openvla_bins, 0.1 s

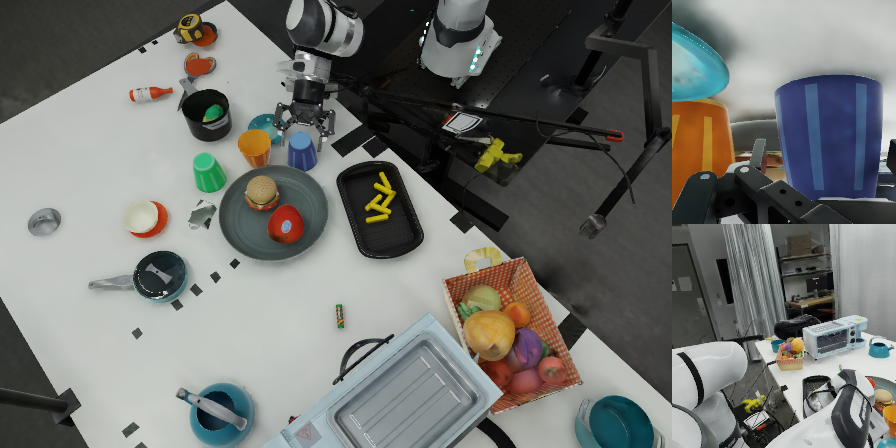R -85 -179 1264, -14 98 10, 98 15 -8, 86. Camera 1081, 0 -46 -89

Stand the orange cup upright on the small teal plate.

128 128 128 128 128 128 255
